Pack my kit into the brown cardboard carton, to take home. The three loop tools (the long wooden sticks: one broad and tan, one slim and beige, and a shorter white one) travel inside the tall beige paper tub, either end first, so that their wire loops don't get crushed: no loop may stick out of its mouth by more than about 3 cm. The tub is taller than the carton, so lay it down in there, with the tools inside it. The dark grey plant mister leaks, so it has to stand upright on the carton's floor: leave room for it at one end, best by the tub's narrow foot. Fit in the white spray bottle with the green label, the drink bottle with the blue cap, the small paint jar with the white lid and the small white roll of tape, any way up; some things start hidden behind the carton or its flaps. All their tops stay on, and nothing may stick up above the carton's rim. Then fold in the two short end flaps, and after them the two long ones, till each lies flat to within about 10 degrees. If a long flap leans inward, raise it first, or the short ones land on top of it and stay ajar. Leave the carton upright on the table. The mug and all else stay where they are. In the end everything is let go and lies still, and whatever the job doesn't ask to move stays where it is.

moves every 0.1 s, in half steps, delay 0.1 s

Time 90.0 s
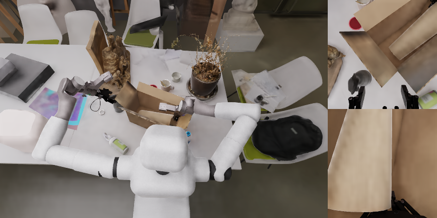C561 R522776385479595525525480595006e599677337 L423732397549583527547501412070e372695301

R506518496
R502518498496502498500
R500518498
R500516498
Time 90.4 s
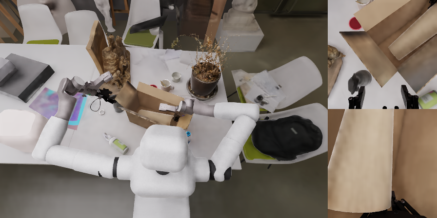C561 R522779385481595524525481595007e599678337 L423732397549583527547501412070e372695301

R500510498
R502506498
R502504498
hold
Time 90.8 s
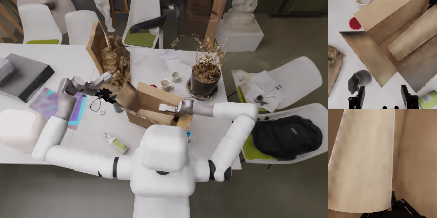C561 R522780385481595523525482595007e598679338 L423732397549583527547501412070e372695301

hold
R502502500498500500514
R502502500498500500512
R500500502500500500507
hold
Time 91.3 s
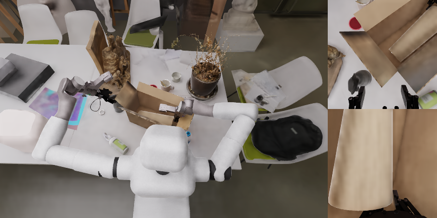C561 R523781385481596522526483595018e598679338 L423732397549583527547501412070e372695301

hold
hold
R506498498498502492500
R512496497497504486500
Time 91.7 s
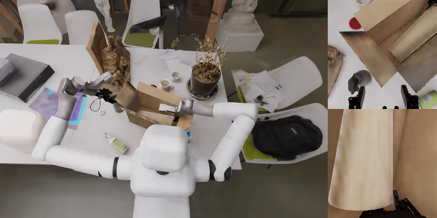C561 R523781385483596522526483595018e598678338 L423732397549583527547501412070e372695301

R514472499497502486500
R518452499497502486500
R510426503500502492500
R504410504e497434472
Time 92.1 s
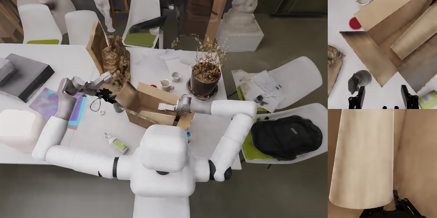C561 R526775383493598519526483595018e595673338 L423732397549583527547501412070e372695301

R500424506e493436472
R502442508
R500472502
R502490502
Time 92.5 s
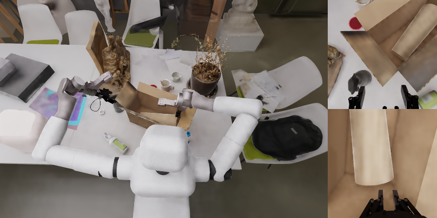C561 R526762384493598520526482595018e594664334 L423732397549583527547501412070e372695301

hold
hold
hold
hold
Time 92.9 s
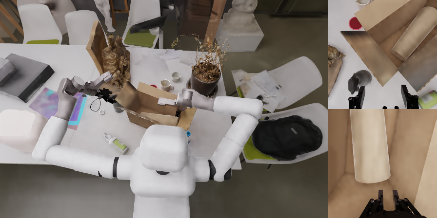C561 R526761384493598520526482595018e594663334 L423732397549583527547501412070e372695301

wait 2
R500480498 L518496497502502502500
R498460498 L536492492506504504500
R501442490499498510510 L557484487508510506500
R505434478497496518510e537468448 L567482481510512509500
R509438478497498518506e539472446 L565482483510510509500
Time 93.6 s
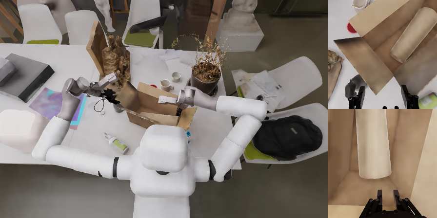C561 R526753381488598518525486596024e597660329 L431730395547584528544505411070e372694302

R513450475499498518515 L565484475508512508500
R516462465497496522515 L566484471506514508500
R516468461495496524509 L568484469505516510500
R511480479497498514500 L541490482504510506500
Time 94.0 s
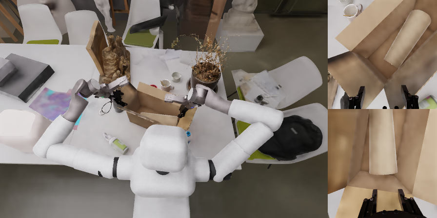C561 R528744374474595514524492597040e607658318 L444727390544585528536512408070e373693305

R515482479499498514511 L539492474502510504500
R522478465497494520511 L548492462502514508500
R530472461497494524506e567564439 L561490453501518510500
R517482479499496514500e544554466 L537492474500510504500e506478508
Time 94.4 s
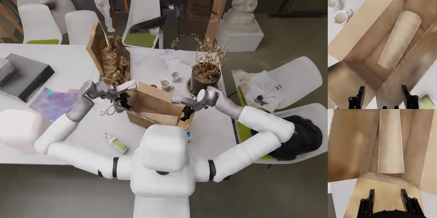C561 R532739368462592511521497598051e616664309 L453726383542587525528514405070e374692308

R521486479499494516505 L532496470498512504500e506474506
R536484468497488520505 L534498456497516510500
R548478466499490524500 L547496440495520510500
R529486483501496514500e526558459 L528498465498512506500
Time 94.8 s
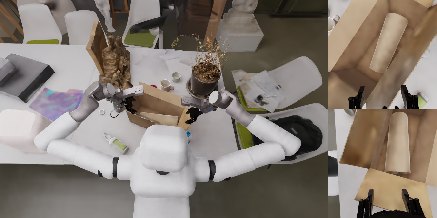C561 R539736362450587506514501599055e625675299 L461725375540590519517513402070e376687310

R529492485501496512500e520560463 L524500463496512506500
R539494472499486518500 L529504445492516508500e510468507
R548492470499486522500 L535504436490520507500e512462509
R531496488501496512500 L518500465496510506500
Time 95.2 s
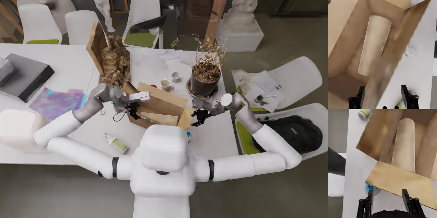C561 R546734357441580501505502600055e630687289 L467725365538592510506508401070e378684313

R518510491501494512500 L516502461494512506500
R519522481499484516500 L523506443490516507500
R525530479497484518500 L530508431488520509500
R517520489497492510500 L518504459494512506500e512468503
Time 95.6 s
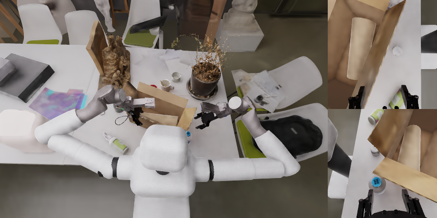C561 R551736353433574496495501600055e631694284 L471726355534594501496502400070e380679315

R507532490498492508500 L518508463494512506500e512464501
R501548486497484512500 L521514451491516510500
R501560484495482514500 L527518437491522512500
R493560484495484512500 L527530441493522512500
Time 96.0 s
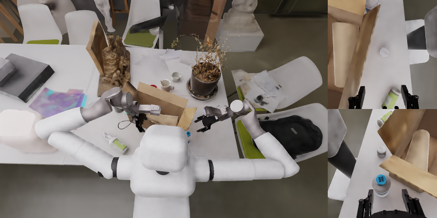C561 R552743350428568488485501599055e631695284 L476728345529595491485495401070e384673318

R485560483495486510500 L529540445495522512500
R483560483495486510500e496502532 L529546447493522514500e544464534
R481546485496492506500e497510524 L526554459497520514500e550462537
R477536485 L517564477505518516500
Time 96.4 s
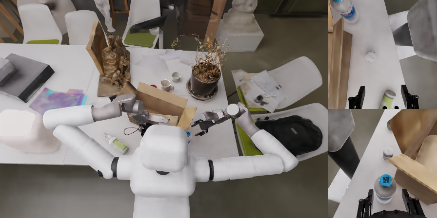C561 R549754348424562480475500597055e630694289 L482736334520597484471490405070e391669326

R475526489 L517566475503518516500
R484514493 L517570483503516514500
R494506494 L514574493505514512500e560494543
L512574497507512512500e562492539
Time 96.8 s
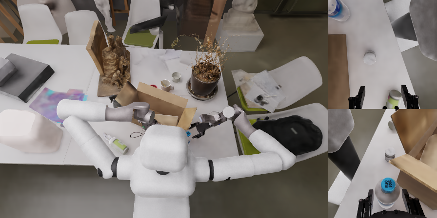C561 R546758346424562479475501597055e630694291 L486750332508599487462491408070e402667336

L502544498504508508500
L504544498504508508500
L507562510509508511500e556502531
L508574506509510512500e568504534
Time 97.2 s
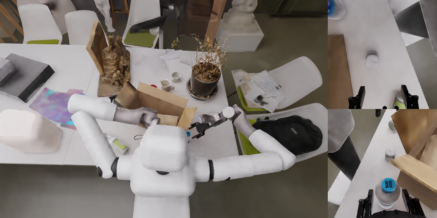C561 R545758346424562479474501597055e630694291 L488761333502600493457494410070e411666342

L502544504506506508500
L504544500504506506500
L509560511508508508500e561510523
L508574506507510512500e579514526
